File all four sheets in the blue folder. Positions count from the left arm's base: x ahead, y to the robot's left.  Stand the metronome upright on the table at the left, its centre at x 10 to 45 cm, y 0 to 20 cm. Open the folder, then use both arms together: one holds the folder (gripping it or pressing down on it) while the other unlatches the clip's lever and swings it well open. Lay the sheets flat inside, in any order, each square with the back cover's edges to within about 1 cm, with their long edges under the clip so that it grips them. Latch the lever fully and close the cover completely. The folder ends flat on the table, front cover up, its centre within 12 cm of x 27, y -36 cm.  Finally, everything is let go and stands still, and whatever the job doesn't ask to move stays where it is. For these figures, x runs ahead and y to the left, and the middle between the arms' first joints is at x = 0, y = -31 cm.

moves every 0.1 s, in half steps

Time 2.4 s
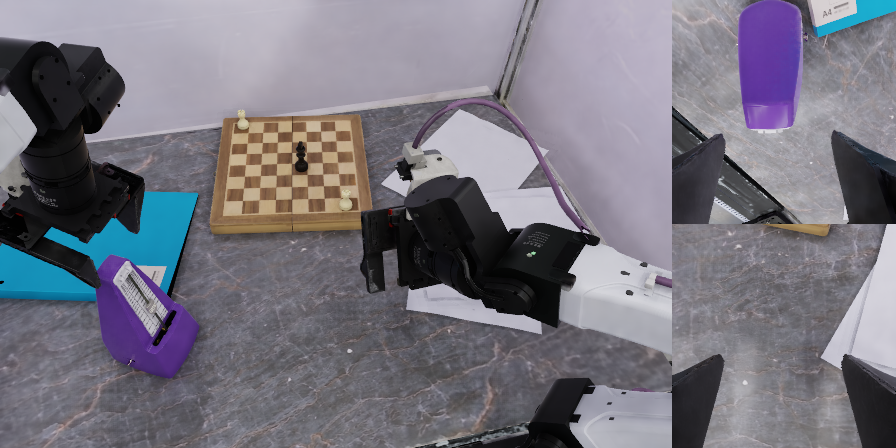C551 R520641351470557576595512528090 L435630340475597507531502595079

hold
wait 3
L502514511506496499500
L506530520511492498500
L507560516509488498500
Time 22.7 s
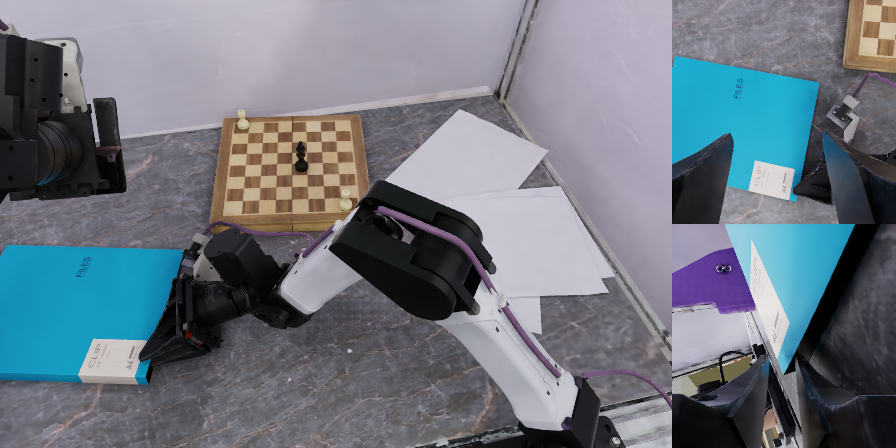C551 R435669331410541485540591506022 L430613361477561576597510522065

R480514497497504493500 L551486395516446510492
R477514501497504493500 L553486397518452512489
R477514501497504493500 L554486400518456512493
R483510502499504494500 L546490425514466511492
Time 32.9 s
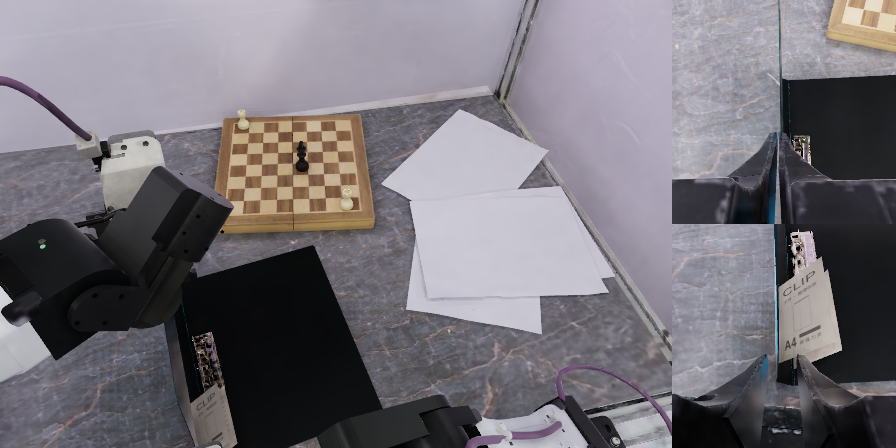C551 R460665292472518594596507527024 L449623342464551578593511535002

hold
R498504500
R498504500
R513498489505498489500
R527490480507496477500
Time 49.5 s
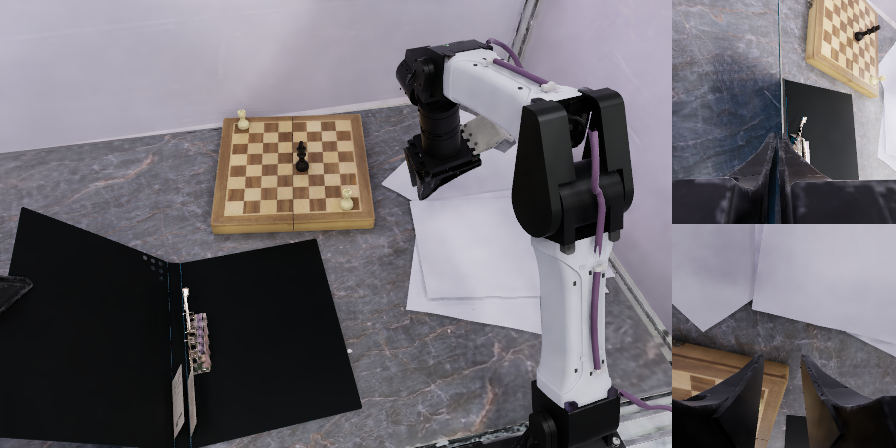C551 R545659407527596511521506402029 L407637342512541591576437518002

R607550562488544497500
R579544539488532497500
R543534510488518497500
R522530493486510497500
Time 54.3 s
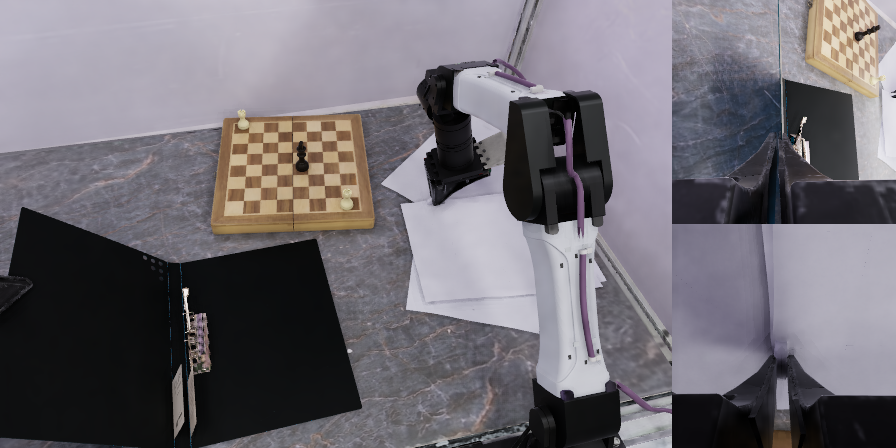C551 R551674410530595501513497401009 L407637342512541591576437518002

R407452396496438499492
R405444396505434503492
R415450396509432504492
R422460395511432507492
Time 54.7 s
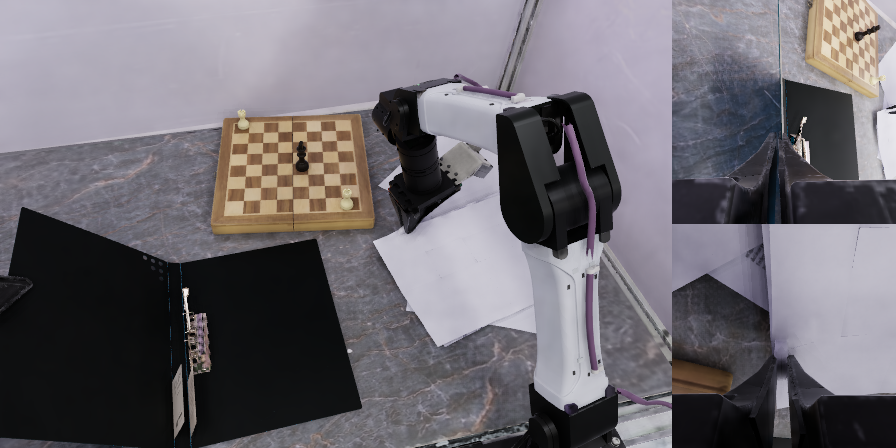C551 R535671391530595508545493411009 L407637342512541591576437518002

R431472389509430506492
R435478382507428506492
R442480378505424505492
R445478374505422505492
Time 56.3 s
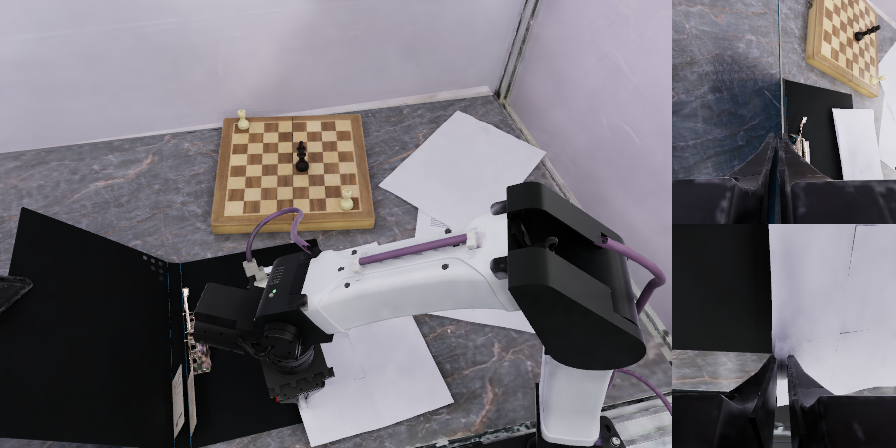C551 R484670315497595530595494529009 L407637342512541591576437518002

R374512510496516499493
R383510526497522497493
R405504529498520501493
R428500528499516504493
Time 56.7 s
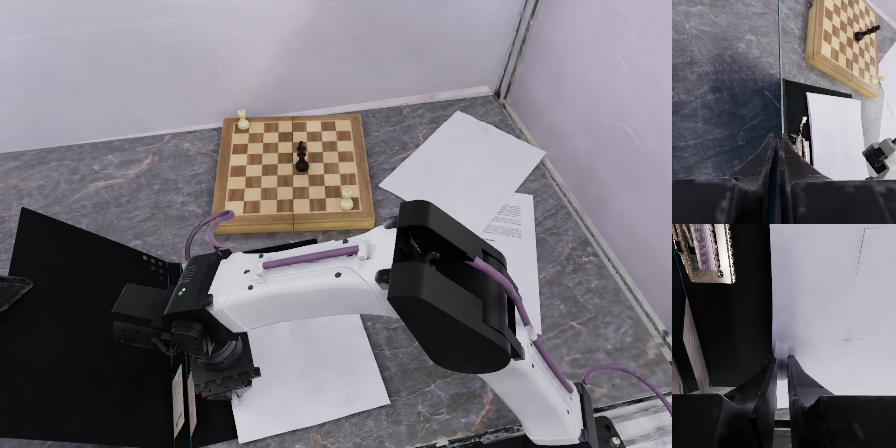C551 R463673318497595530597496524009 L407637342512541591576437518002

R471494520500512500493
R491490514498508500493
R504490511499506498493
R508492510499506498493
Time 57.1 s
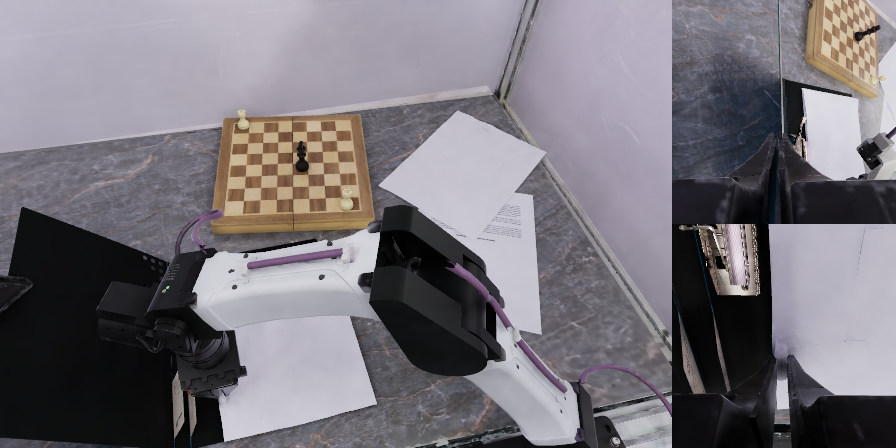C551 R460673319497595530597496522009 L407637342512541591576437518002

R506492512
R504492511
R502494511
R502498509
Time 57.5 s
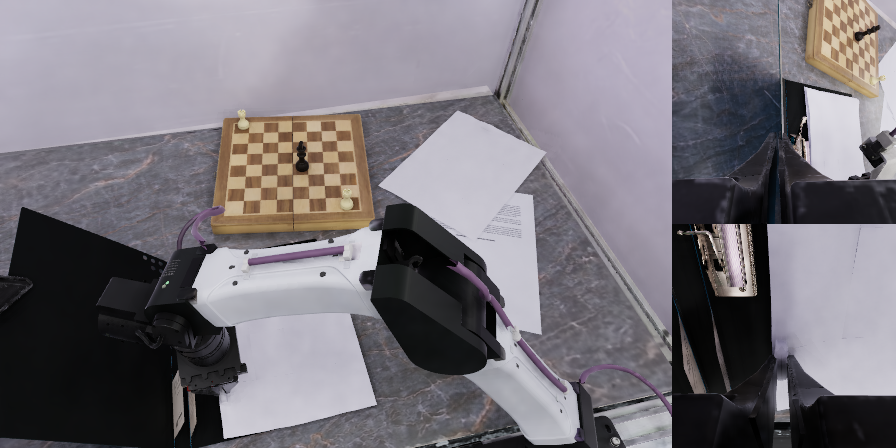C551 R461672320498595530598495520009 L407637342512541591576437518002

R503500507
hold
hold
hold
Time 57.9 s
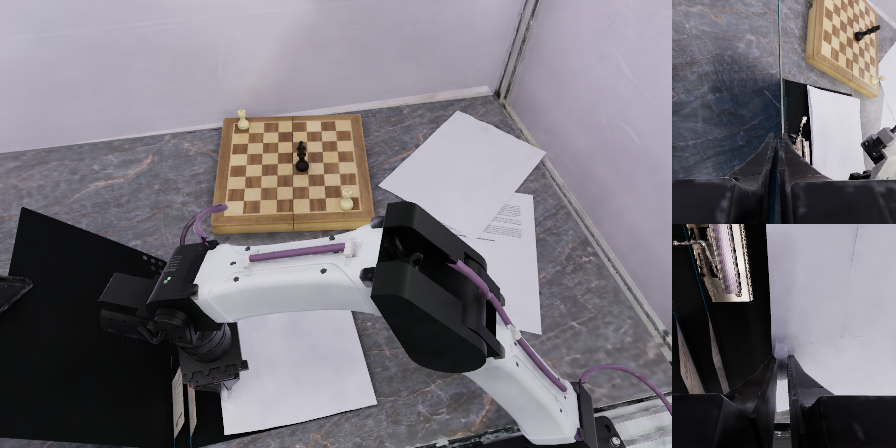C551 R461672321499596530598495519009 L407637342512541591576437518002

hold
R491506496500502500493
R483510494
R467510490501502502493
R458508486501500504493
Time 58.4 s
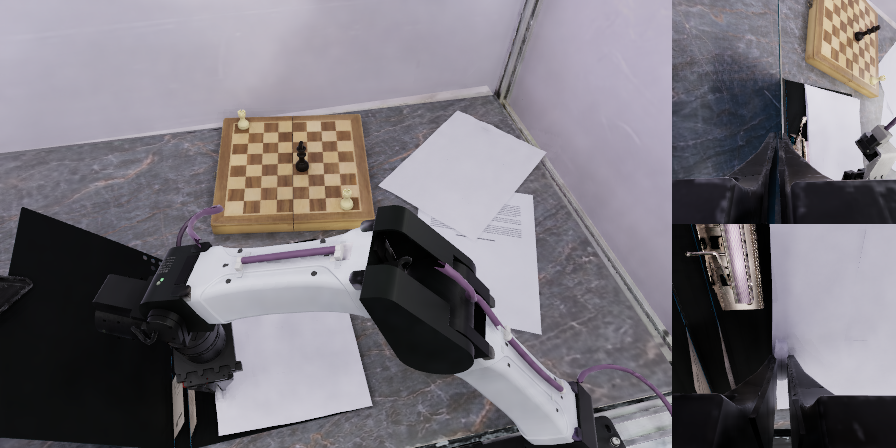C551 R458674321499596530598496517009 L407637342512541591576437518002

R458506486503498507493
R459506482502496509493
R476504480501496506493
R483502484501496504493
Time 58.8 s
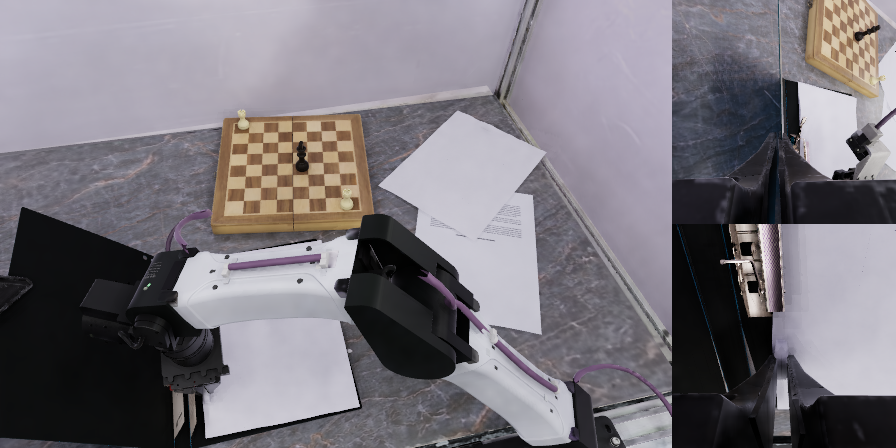C551 R454675321498595530598497517009 L407637342512541591576437518002

R487498487
R488498489
R488498489501496504514
R489498487501496504513
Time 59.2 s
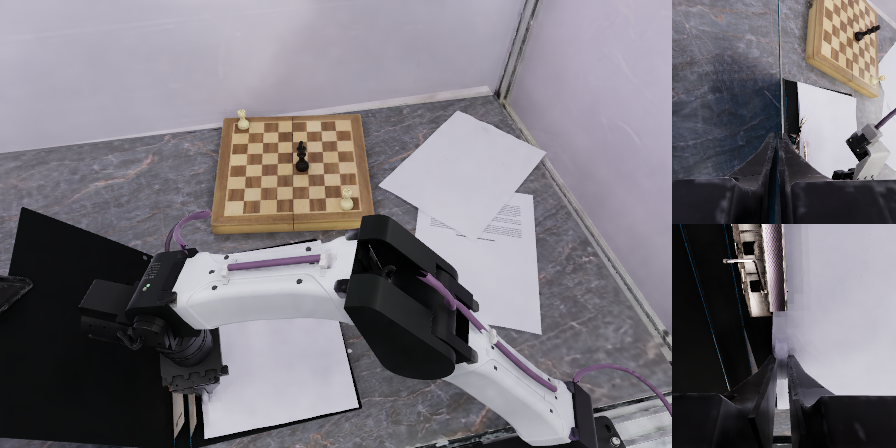C551 R454675320497595530598497517014 L407637342512541591576437518002

R491498488501496504511
R492500490
R495500497
hold
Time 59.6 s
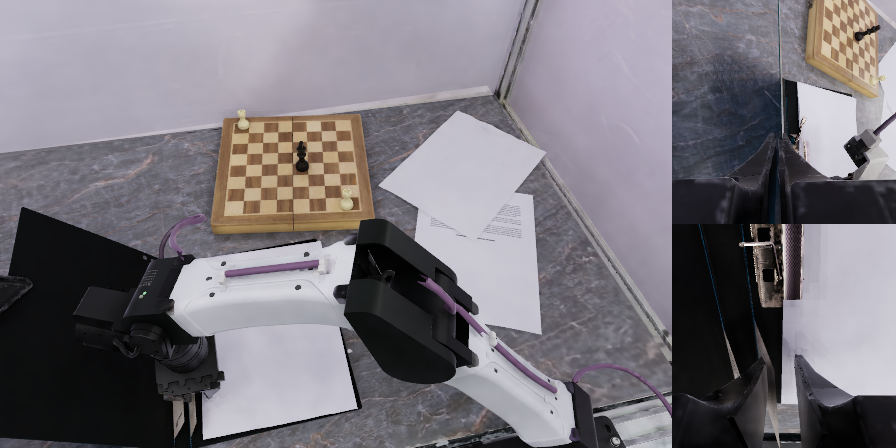C551 R453675319495595530598499519021 L407637342512541591576437518002

R503500505
R516484502499500494500
R527466498499500487500
R524436504500500492500
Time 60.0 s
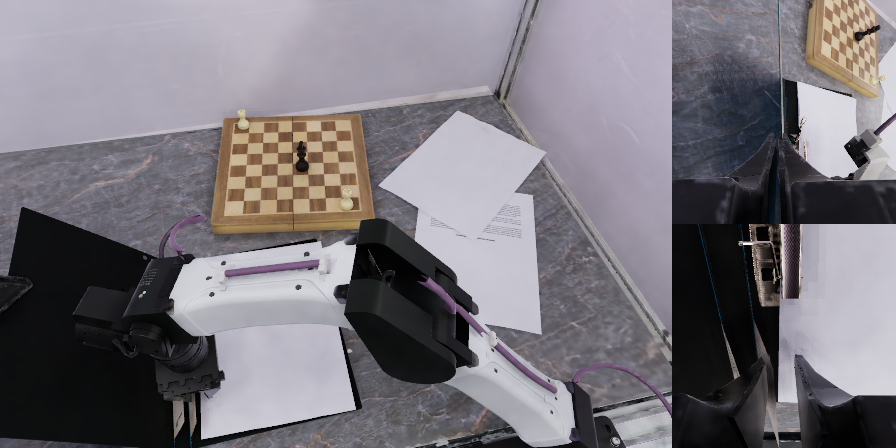C551 R453674318496595530598498519020 L407637342512541591576437518002

R516406510501502496500
R526412537503508503500
R545422562505516505500
R593438596505524503500
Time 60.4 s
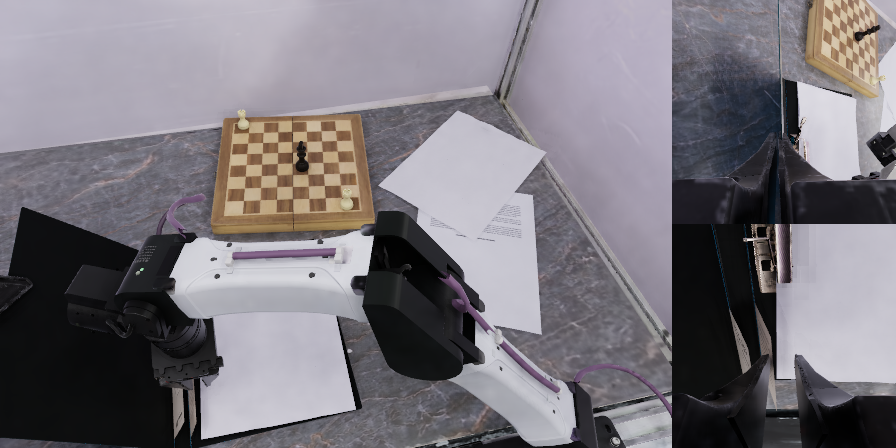C551 R455666321497595530599498517021 L407637342512541591576437518002

R624444628508532502500
R640446646508536502500
R638446647510534502500
R636452641512532501500
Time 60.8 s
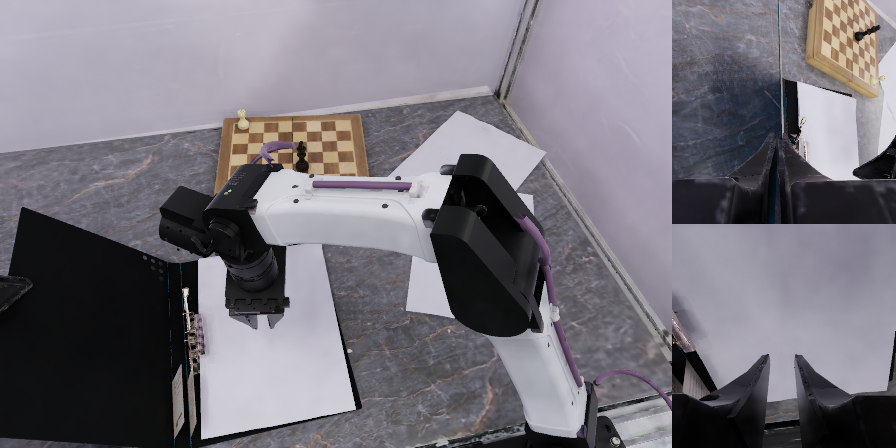C551 R477661343505595530600496496021 L407637342512541591576437518002

R639460635511530498500
R641464634511530496500
R643466636511530496500
R637470641511532496500
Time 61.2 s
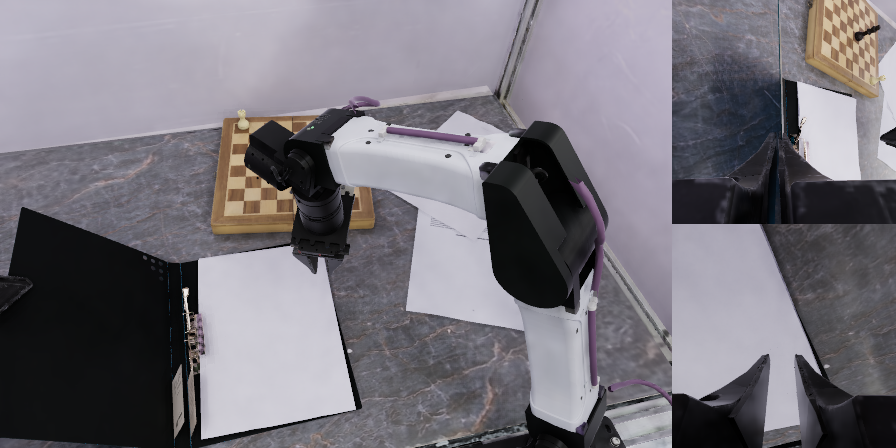C551 R498658364512594531597495476021 L407637342512541591576437518002

R631472644511534496500
R616478653514530501500
R603480666517526506500
R588496679521520509500
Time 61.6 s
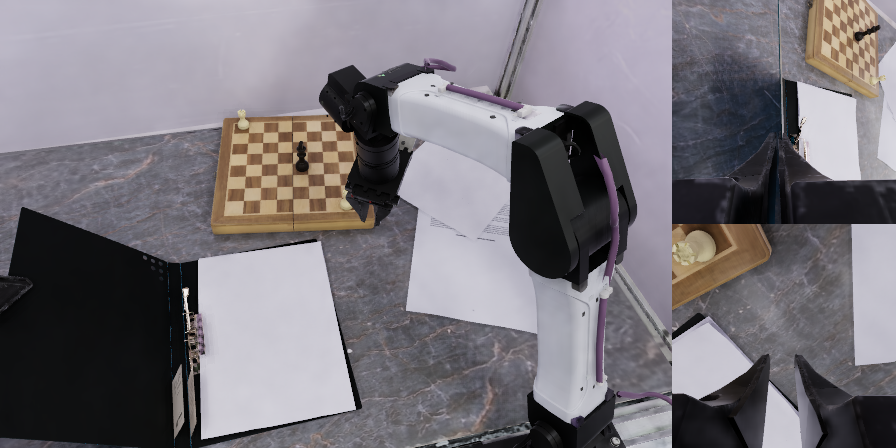C551 R517654388516593533591499458021 L407637342512541591576437518002

R578516683520516511500
R562532681520514513500
R546538679519514515500
R533536674519514517500
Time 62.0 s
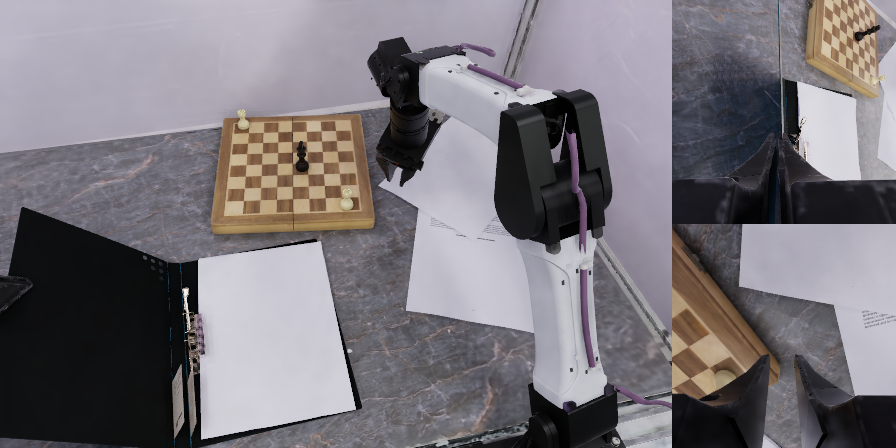C551 R529660415517591538585506447020 L407637342512541591576437518002

R529534665519514517500
R524524627516510512500
R519514595512506509500
R510500554509502506500
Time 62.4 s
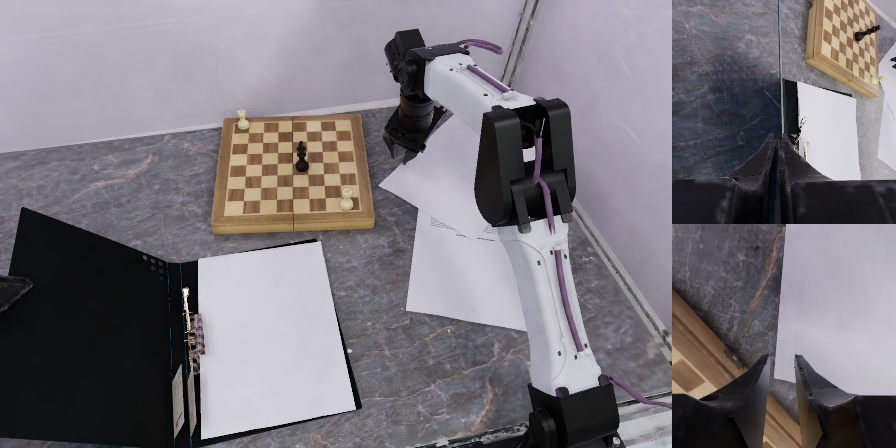C551 R533666434515589543580514442021 L407637342512541591576437518002

R503490530505498505500
R504490509
R504490507
R507496506
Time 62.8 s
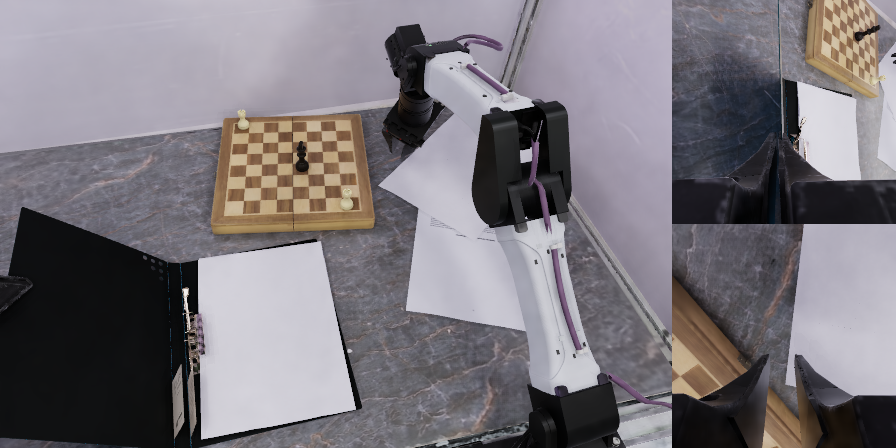C551 R532665436514588545580517443021 L407637342512541591576437518002

R507498504
R508500502
R508502500
R506502499
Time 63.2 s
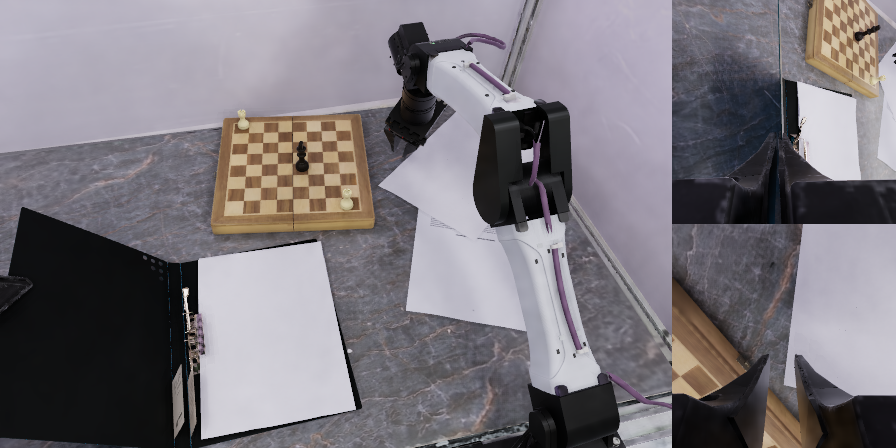C551 R534665436513588545581517443021 L407637342512541591576437518002

hold
hold
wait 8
R495494486500500498500
R492490471499498496500
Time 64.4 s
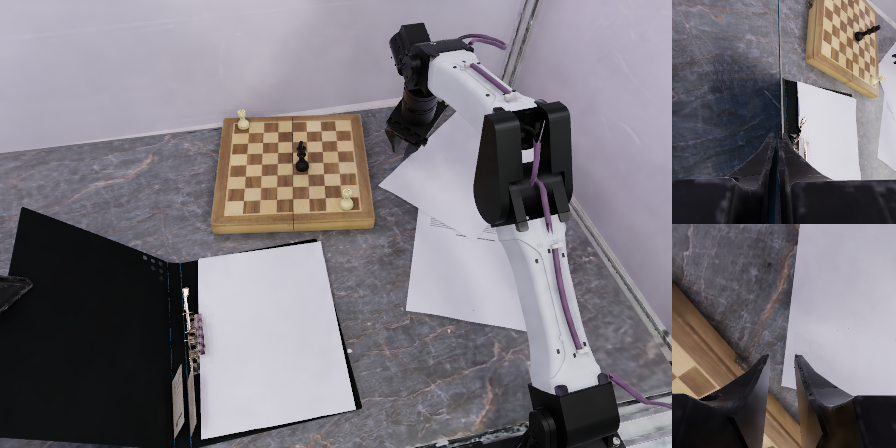C551 R534666436513589544581516443021 L407637342512541591576437518002

R487478423494492492500
R481458380491488488500
R469420345493484486500
R456392338497482485500
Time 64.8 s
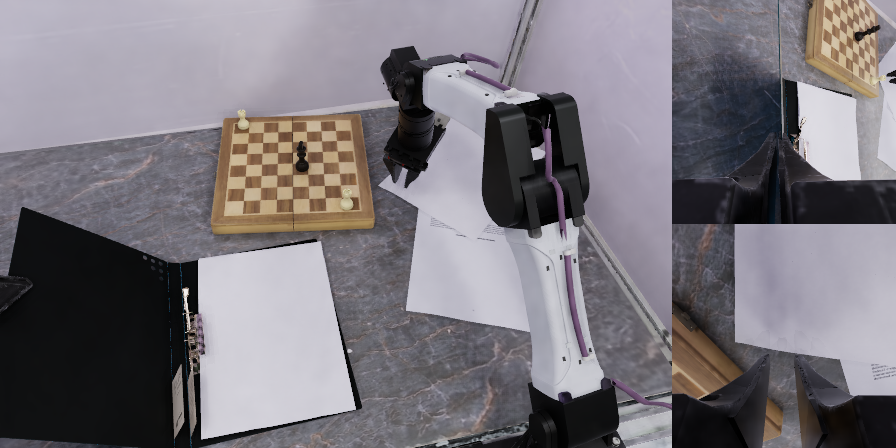C551 R531667417516593534585505447021 L407637342512541591576437518002

R447400331497482485500
R446428325492486484500
R436462325487484485500
R427480329487480487500
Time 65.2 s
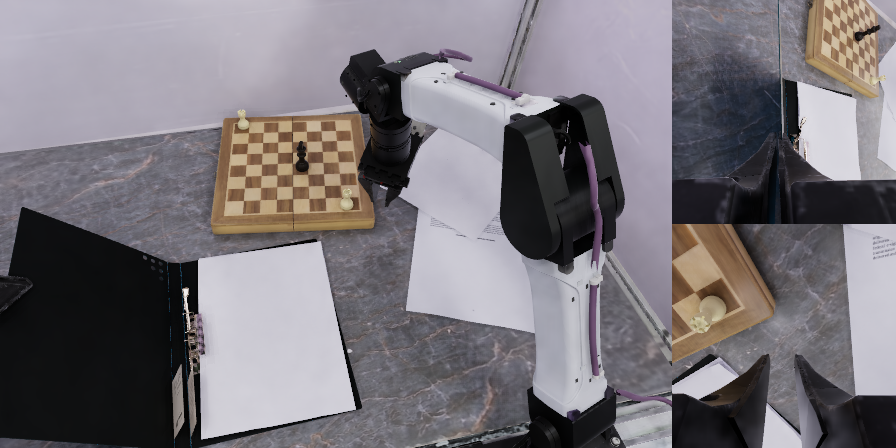C551 R518656393515593533591500459021 L407637342512541591576437518002

R415488336490474489500
R407488343493468494500
R402490350497468495500
R401494354497468497500
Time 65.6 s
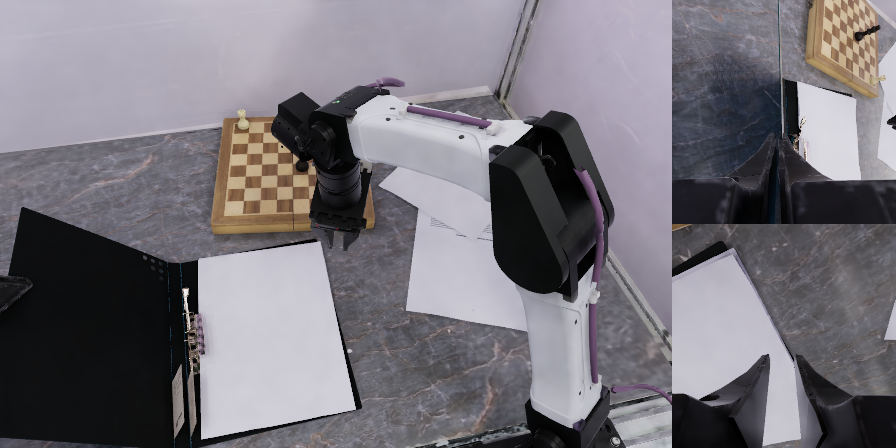C551 R499656369510594532598497479021 L407637342512541591576437518002

R398500357495470497500
R399506359493470494500
R394510366493470494500
R387518369493470494500
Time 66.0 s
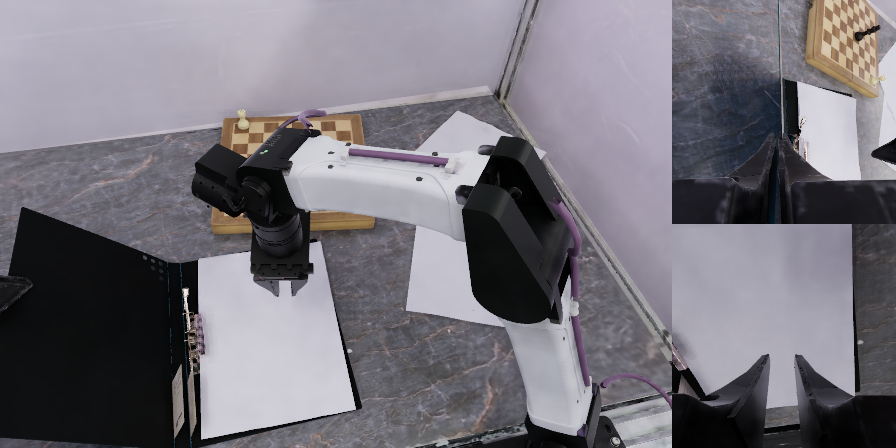C551 R479656348503595532600497499021 L407637342512541591576437518002

R388528373491470494500
R391530376491472494500
R403542395495484497500
R418554411497496497500
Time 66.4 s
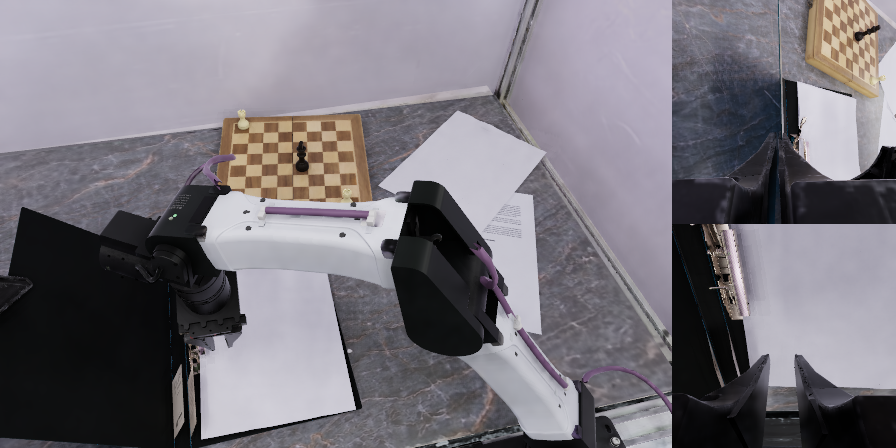C551 R459661329497595530599498516021 L407637342512541591576437518002

R448554432497500495500
R466546453499502494500
R488524473499502494500
R499506485
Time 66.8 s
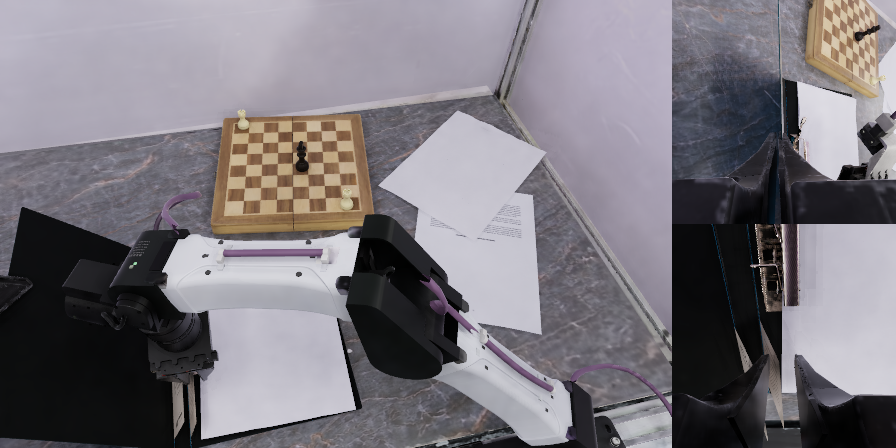C551 R451669322498596529598497517021 L407637342512541591576437518002

R508498492
R512498493
R512500493
R512500493
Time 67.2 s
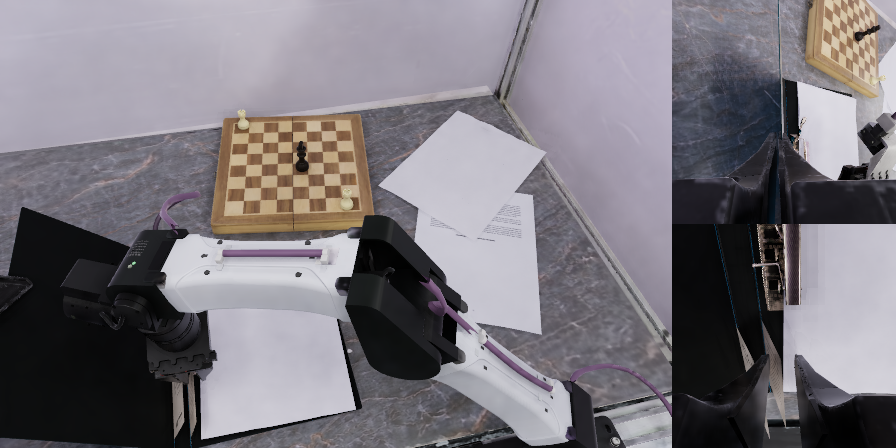C551 R451668322498596529599497517021 L407637342512541591576437518002

R512500493
R508500494
R505500495
R504500499
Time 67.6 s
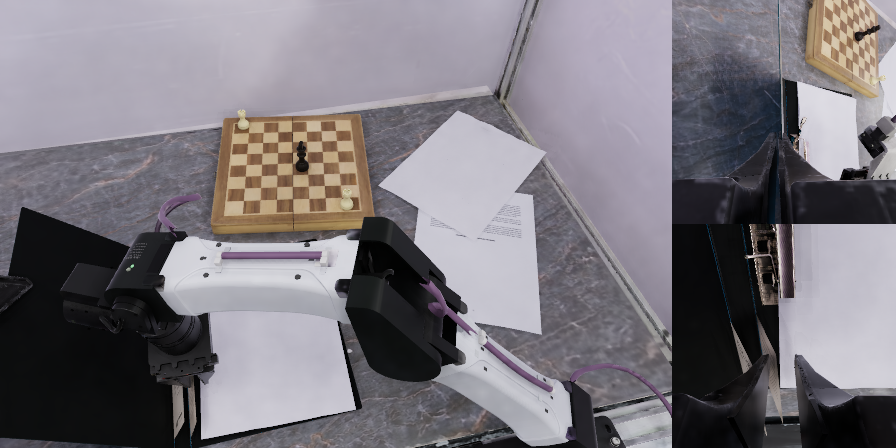C551 R452669321500596529599496516020 L407637342512541591576437518002

hold
R503500503
R503500503
R503500503
R503500503
hold
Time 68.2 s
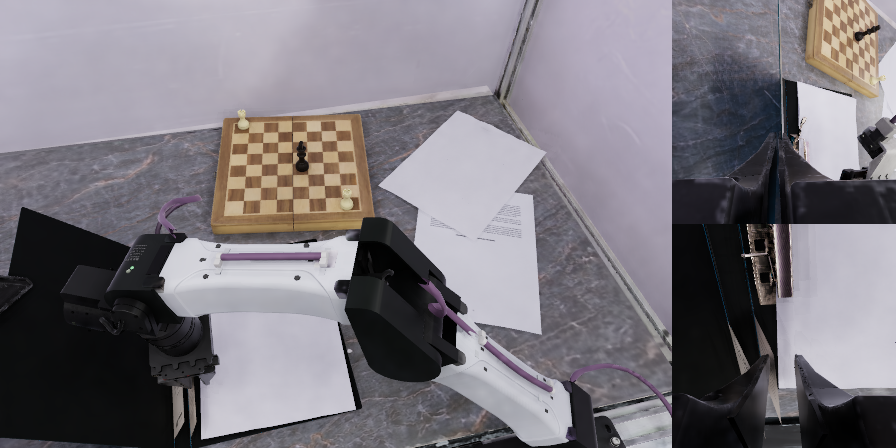C551 R453669321500596529599495516020 L407637342512541591576437518002

R499496504
R498496501
R498496501
R491510502501500504500
R485522501502500509500
R486536499501500506500
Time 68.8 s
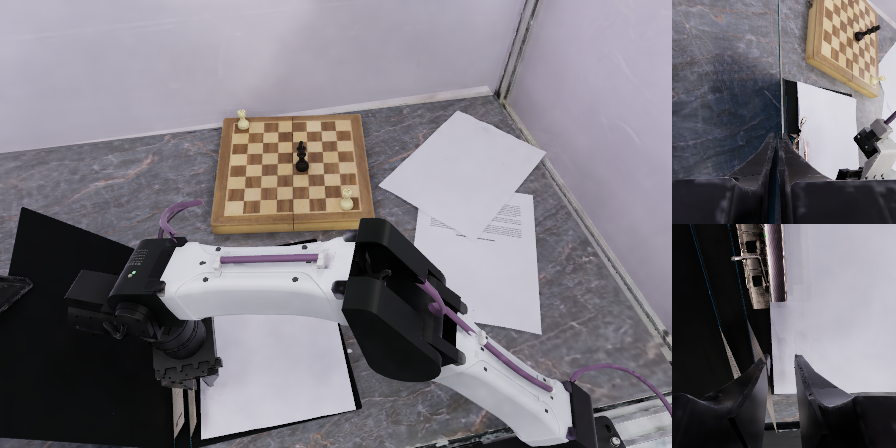C551 R454672321502596529598493516020 L407637342512541591576437518002

R484538498500500508500
R482526500502500509500
R488530497501500506500
R490518498
